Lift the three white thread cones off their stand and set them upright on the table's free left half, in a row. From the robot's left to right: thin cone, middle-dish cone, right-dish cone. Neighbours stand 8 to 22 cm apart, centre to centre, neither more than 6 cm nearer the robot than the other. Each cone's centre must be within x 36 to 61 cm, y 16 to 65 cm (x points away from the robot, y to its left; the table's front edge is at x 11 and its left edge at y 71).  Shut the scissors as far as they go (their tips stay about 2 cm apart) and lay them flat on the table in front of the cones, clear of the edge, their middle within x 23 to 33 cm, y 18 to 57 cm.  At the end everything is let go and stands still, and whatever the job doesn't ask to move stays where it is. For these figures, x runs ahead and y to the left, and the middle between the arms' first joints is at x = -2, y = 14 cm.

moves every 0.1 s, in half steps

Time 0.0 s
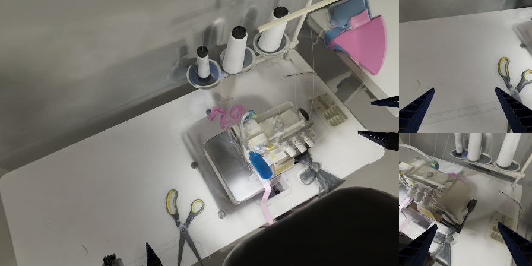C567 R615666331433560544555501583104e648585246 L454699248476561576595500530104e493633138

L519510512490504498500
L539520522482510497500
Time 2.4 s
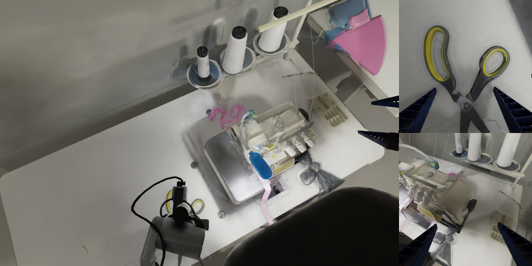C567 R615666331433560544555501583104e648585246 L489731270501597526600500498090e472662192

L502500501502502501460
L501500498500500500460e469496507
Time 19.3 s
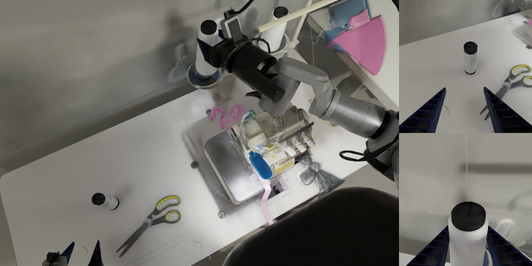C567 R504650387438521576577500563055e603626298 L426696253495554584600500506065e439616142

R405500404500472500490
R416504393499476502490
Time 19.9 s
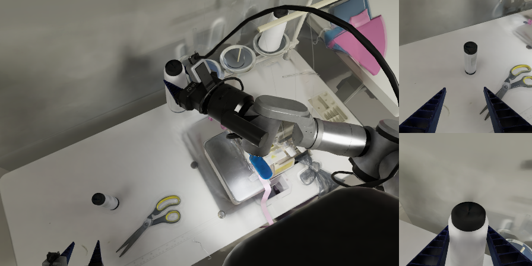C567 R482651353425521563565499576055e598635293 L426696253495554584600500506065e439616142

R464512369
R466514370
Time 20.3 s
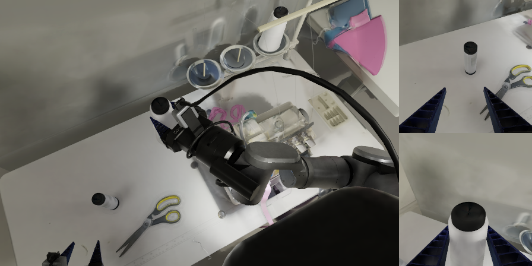C567 R475653327424520562563499578055e592647282 L426696253495554584600500506065e439616142

R463520371496496500490
R455538381498492499490
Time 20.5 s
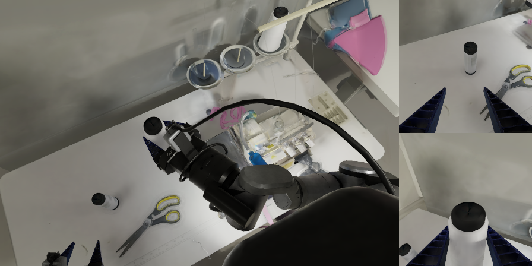C567 R470655314423520560561499579055e588652276 L426696253495554584600500506065e439616142

R448558389498488499490
R443586421498486499490
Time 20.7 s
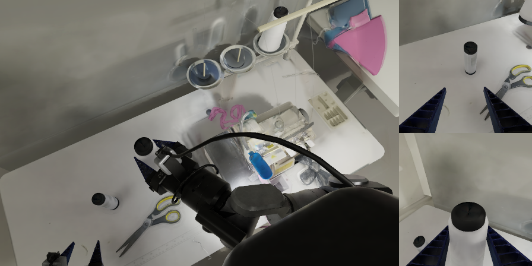C567 R464661304420519556557499582055e584655270 L426696253495554584600500506065e439616142

R438602441496484499490
R442618468498484495490
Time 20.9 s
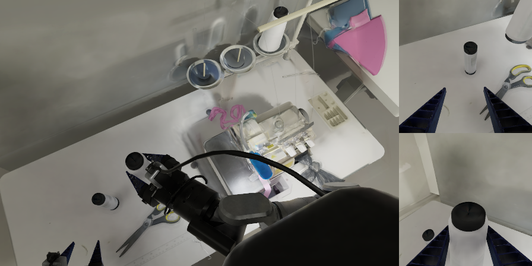C567 R457671299416520551552500585055e581657266 L426696253495554584600500506065e439616142

R440618478497482497490
R458600492499488497490
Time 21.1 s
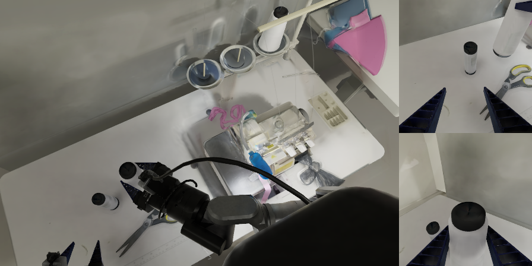C567 R451682297413520545546500589055e578658264 L426696253495554584600500506065e439616142

R473578498501492498490e473502493
R488562497e482500497
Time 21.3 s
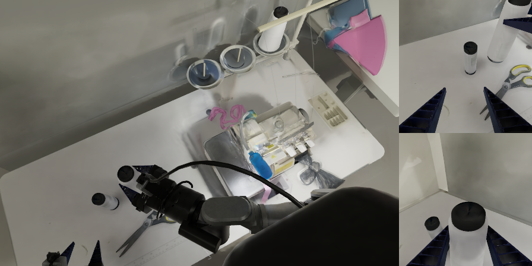C567 R449689296412520544544500590055e575658263 L426696253495554584600500506065e439616142

R494550500
R497536497
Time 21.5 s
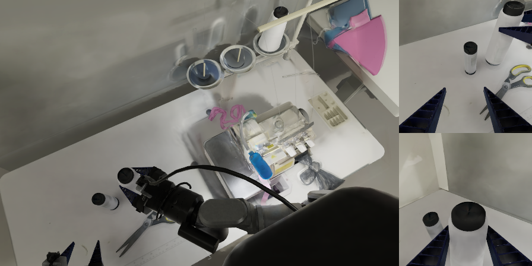C567 R448693296412520543544499590055e574658262 L426696253495554584600500506065e439616142

R503536499
R504526501
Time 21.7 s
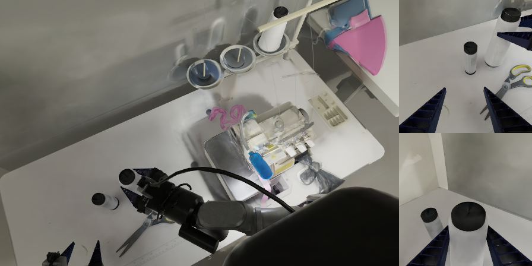C567 R448696296412520543544499590055e573658261 L426696253495554584600500506065e439616142

R503514499e499496514
R502506501497500501528e500494522
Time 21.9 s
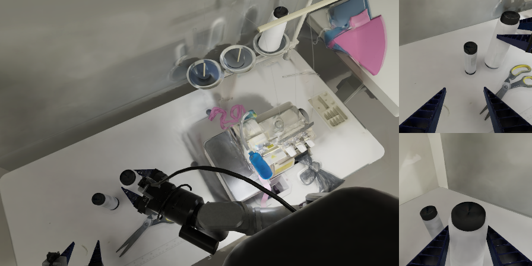C567 R448697296412521543544500590056e573658262 L426696253495554584600500506065e439616142

R500502500500498500528
R502502501500500500523
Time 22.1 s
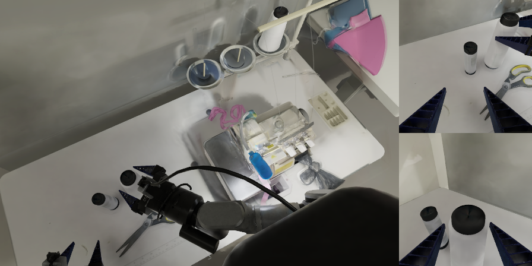C567 R448697296412520543543500590079e573658263 L426696253495554584600500506065e439616142

R503504499500500500505
R503504499
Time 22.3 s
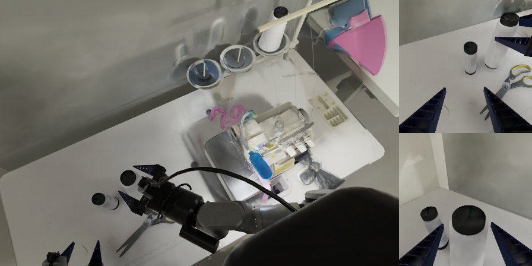C567 R448697296412520542543499590081e573658263 L426696253495554584600500506065e439616142

R504506501
R504504501
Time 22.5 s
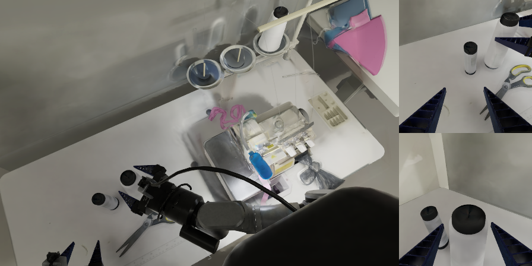C567 R448697296412520542543500590081e573658263 L426696253495554584600500506065e439616142

hold
hold
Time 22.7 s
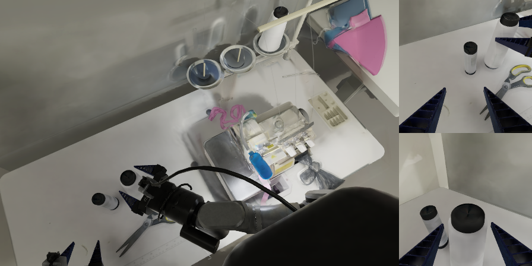C567 R448698296412520543543500590081e573658263 L426696253495554584600500506065e439616142

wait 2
R509474495
R516450491
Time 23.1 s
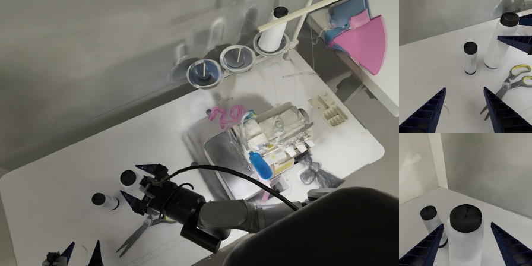C567 R450695296412521543544500590081e575657265 L426696253495554584600500506065e439616142

R527410491500502500500
R538382496500504500500
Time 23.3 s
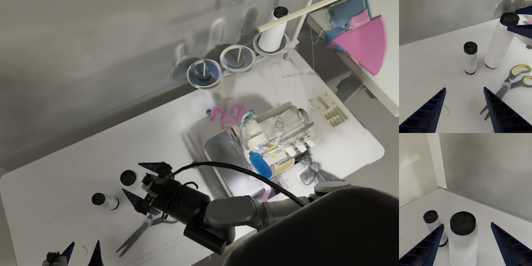C567 R454686296413523545546500589081e580656268 L426696253495554584600500506065e439616142

R545368507501506503500
R550372520501510503500
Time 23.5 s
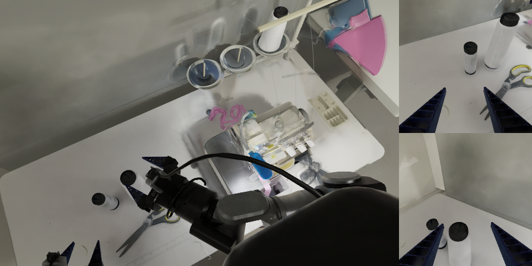C567 R460674298415523548549499587081e584654273 L426696253495554584600500506065e439616142

R555388550499514502500
R555402572499516502500
